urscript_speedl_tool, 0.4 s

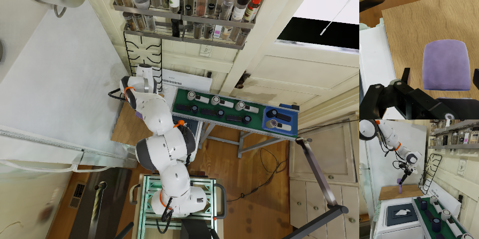R -271 995 370, -23 85 -48, -88 4 48, 86. Camera 1152, -1 95 31, 100 1 0

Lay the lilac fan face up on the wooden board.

speedl(in_tool([0.000, 0.000, 0.001, -0.01, 0.00, 0.00]), a=5)
rq_move(2)
